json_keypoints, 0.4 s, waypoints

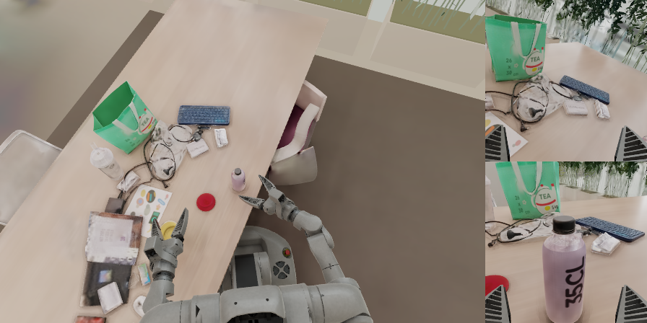R 498 -59 114, 70 62 -35, 66 -75 0, 119. L 353 258 272, 93 -1 -37, 11 -95 30, 119. Camera -6 8 1378, 45 -3 -89, -10 -99 -2
{"right": {"points": [413.6, -133.1, 156.0, 451.9, -6.5, 114.2, 543.8, -110.6, 114.0]}, "left": {"points": [241.5, 260.0, 316.3, 360.4, 192.7, 292.6, 345.4, 324.2, 250.5]}}

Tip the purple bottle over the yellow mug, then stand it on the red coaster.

{"right": {"points": [474.8, -77.9, 123.0, 512.2, 49.0, 81.7, 605.1, -54.0, 82.2]}, "left": {"points": [241.5, 260.0, 316.3, 360.4, 192.8, 292.6, 345.4, 324.0, 250.6]}}
